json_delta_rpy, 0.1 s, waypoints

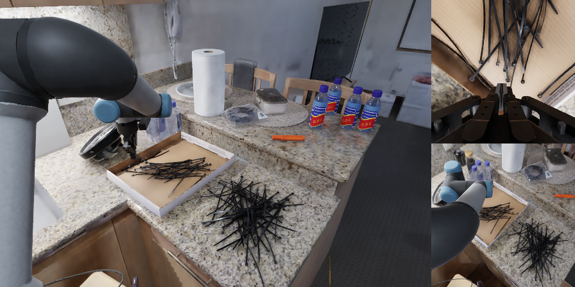R 443 516 76, 0 0 -100, -77 -64 0, 1. Camera -13 -236 619, 68 52 -51, 60 -80 0

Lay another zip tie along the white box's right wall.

{"arm": {"rotation": {"roll": 0.2, "pitch": -0.2, "yaw": -0.4}, "grip": 0.00}}
